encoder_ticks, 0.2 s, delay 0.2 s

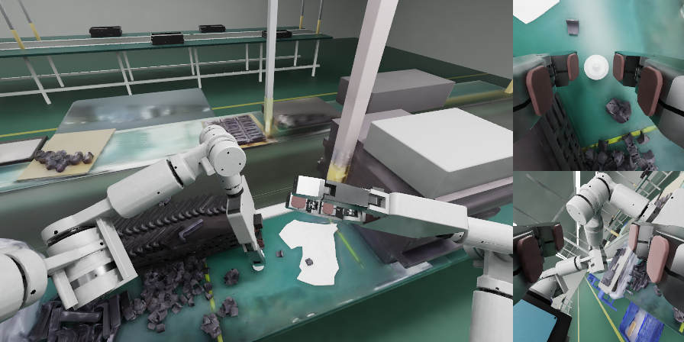R joints 116 -84 -68 -94 98 99 0, 419 -75 451, 18 98 10, 51 -1 -86, 101. L joints -143 -104 148 -69 -46 94 23, 532 -13 75, -1 -26 -97, -100 0 1, 59. Torso joints 332. Base. Camera 58 1 789, 79 0 -61, 1 -100 1
3373,1097,1270,979,3160,3179,2053,101,424,862,3733,1266,1526,3121,2315,59,332,0,0,2048

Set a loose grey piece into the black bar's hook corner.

3373,1097,1270,979,3160,3179,2053,101,405,861,3725,1263,1515,3139,2312,57,332,0,0,2048
